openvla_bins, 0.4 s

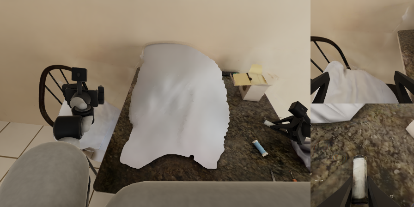R 480 90 616, -49 1 87, 68 -63 39, 19. L -265 -65 608, -12 -53 84, 98 6 18, 89. Base. Camera 560, 0 -70 -71

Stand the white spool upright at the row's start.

117 142 121 108 135 121 17 128 128 128 128 128 128 253 128 128 128
